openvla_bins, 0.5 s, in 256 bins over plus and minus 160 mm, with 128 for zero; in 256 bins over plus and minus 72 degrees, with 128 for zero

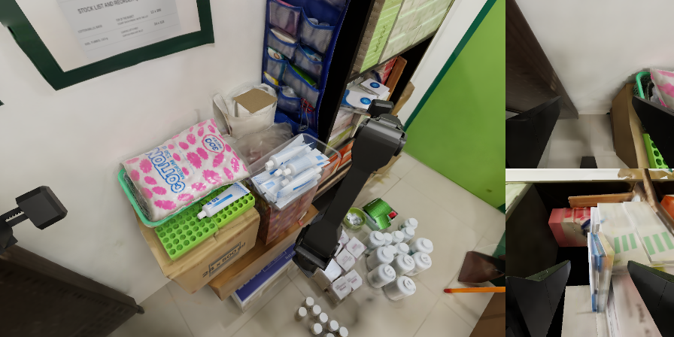R 405 -189 841, 24 -72 65, -3 66 75, 70. L -429 96 431, -45 -5 89, 78 -50 37, 86. Camera 663, 0 -61 -79

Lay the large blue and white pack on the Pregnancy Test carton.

133 117 142 128 128 128 205 128 128 128 128 128 128 255
